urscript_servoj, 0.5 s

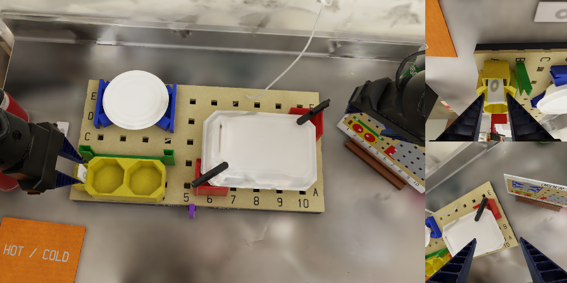R joints -65 -77 34 -107 -88 88 -19, 426 -254 241, 32 11 -94, -39 -89 -24, 71. L joints -28 67 -14 -102 92 87 -28, 344 254 108, 0 -37 -93, 100 1 0, 37. Camera 149 13 857, 34 -2 -94, 5 -100 3
servoj([-1.1370, -1.3480, 0.5929, -1.8642, -1.5367, 1.5425, -0.3373]) # right
rq_move(81) # right
servoj([-0.4947, 1.1767, -0.2422, -1.7751, 1.6043, 1.5261, -0.4824]) # left
rq_move(164) # left

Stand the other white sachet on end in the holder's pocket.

servoj([-0.4661, 1.2940, -0.1500, -1.9162, 1.6593, 1.5898, -0.2880]) # left
rq_move(142) # left
